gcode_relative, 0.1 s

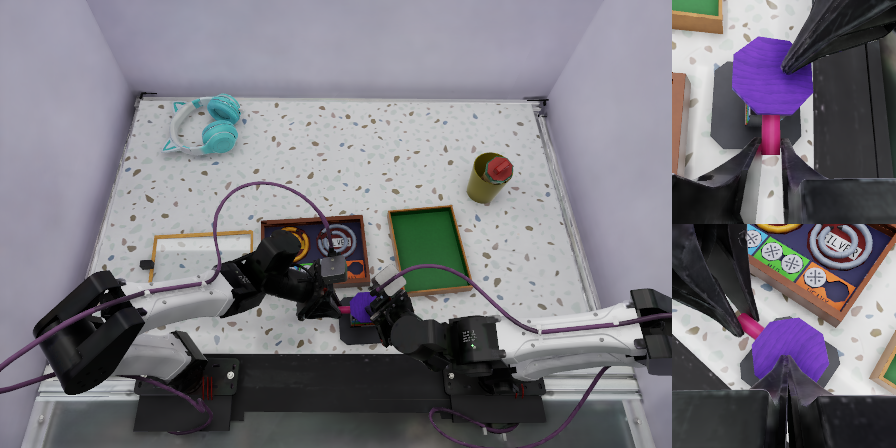R 110 -54 109, 67 59 -45, 65 -76 -2, 0. L 118 7 82, -8 -88 -46, -97 -4 24, 14. Camera -170 24 964, 48 -1 -88, 0 -100 1

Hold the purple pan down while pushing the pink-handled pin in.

T2 G91 G1 X0.1 Y-1.7 Z-0.1 A0.0 B0.0 C0.0 S0.0
